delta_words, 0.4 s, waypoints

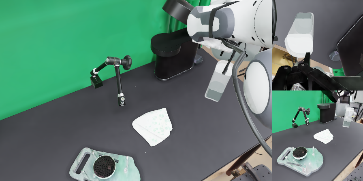R 310 564 697, 14 96 25, -87 0 49, 84. Camera 871, 0 76 65, 100 0 0

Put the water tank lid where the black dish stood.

R right 76 down 76 near 32 tipnear 3 ccw 2 tipleft 1 open 1
